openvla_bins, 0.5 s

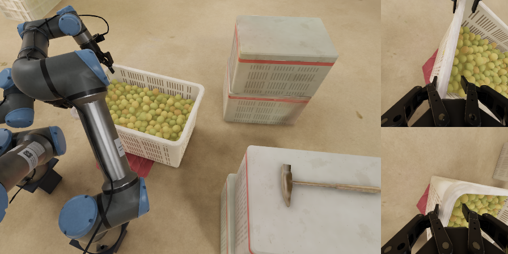R -418 -271 1156, 37 71 60, 92 -19 -35, 56. L -486 -96 1032, 39 21 90, 92 -20 -35, 56. Camera 1073, 0 -57 -82

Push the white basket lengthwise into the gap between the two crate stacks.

132 132 128 127 129 128 164 128 128 128 128 129 128 164
